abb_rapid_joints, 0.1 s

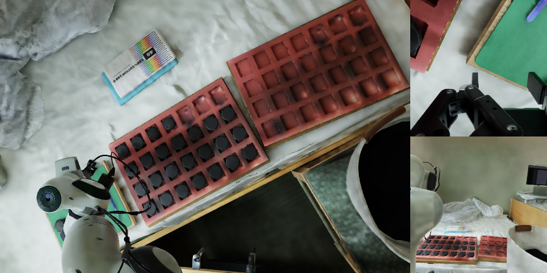R joints 48 60 9 -86 -21 161 11, 631 -410 81, 23 -13 -96, 50 86 0, 63. Camera -6 -457 1137, 20 -8 -98, -98 -2 -20
MoveAbsJ [47.5,59.6,9.4,-86.3,-21.0,161.1,11.1], vmax, fine, tool0;
g_MoveTo 62.6;

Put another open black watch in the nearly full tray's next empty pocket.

MoveAbsJ [51.5,65.7,11.2,-76.6,-22.0,161.0,9.5], vmax, fine, tool0;
g_MoveTo 62.1;
